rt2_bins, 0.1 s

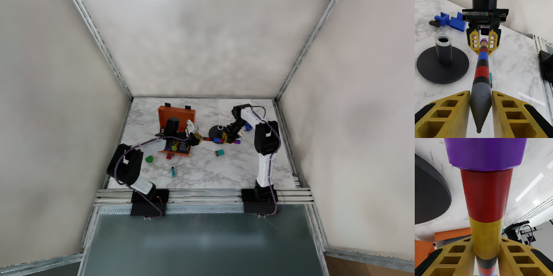R 312 -119 90, -37 52 -77, -93 -25 27, 21. L 291 28 155, 14 -91 -39, -92 -26 29, 21. Camera -172 13 969, 50 -2 -87, -1 -100 2

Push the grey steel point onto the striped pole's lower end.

0 128 128 128 128 128 128 255 127 130 130 131 129 128 255
